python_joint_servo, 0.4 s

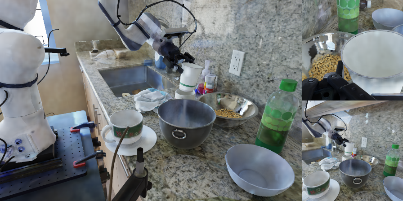R joints 41 29 -24 -109 -60 110 -50, 625 -4 372, 22 -89 -40, -97 -25 1, 83. Camera 160 -680 631, 35 82 -45, 92 -39 0
arm.servo_j([0.722, 0.513, -0.413, -1.899, -1.044, 1.923, -0.867])
arm.gripper.move(0.083)

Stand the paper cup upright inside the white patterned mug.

arm.servo_j([0.725, 0.468, -0.412, -1.951, -1.054, 1.939, -0.861])
